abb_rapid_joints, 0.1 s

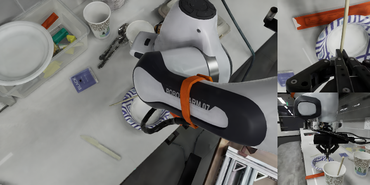R joints 14 -8 -51 -141 11 136 -94, 400 -249 86, 14 19 -97, -76 65 2, 5. Camera 319 -20 768, 15 -29 -95, -90 -44 0
MoveAbsJ [13.9,-8.2,-51.1,-140.6,11.0,135.8,-94.1], vmax, fine, tool0;
g_MoveTo 4.6;

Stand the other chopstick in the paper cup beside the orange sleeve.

MoveAbsJ [10.9,-15.2,-48.2,-141.0,5.2,133.0,-88.4], vmax, fine, tool0;
g_MoveTo 0.1;
